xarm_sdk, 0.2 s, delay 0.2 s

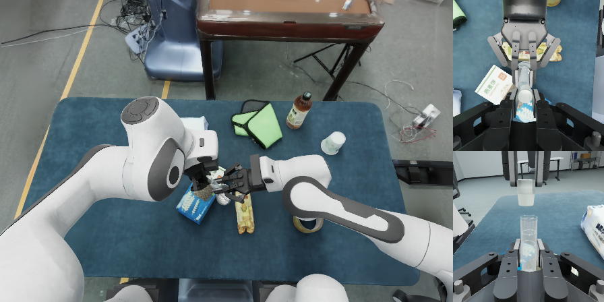R 367 -30 161, -8 94 -34, 99 5 -9, 20. L 371 2 253, -8 -26 -96, -99 -5 9, 19. Camera 174 -60 918, 38 0 -92, 0 -100 0
right.set_servo_cartesian([367.0, -29.8, 160.8, -165.1, -69.5, 78.8])
right.set_gripper_position(199)
left.set_servo_cartesian([370.5, 1.7, 252.8, 174.4, -14.9, -85.8])
left.set_gripper_position(188)

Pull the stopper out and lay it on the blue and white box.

right.set_servo_cartesian([367.0, -29.6, 161.0, -165.3, -69.4, 79.1])
right.set_gripper_position(1)
left.set_servo_cartesian([373.8, 7.3, 265.8, 174.8, -14.5, -86.0])
left.set_gripper_position(3)
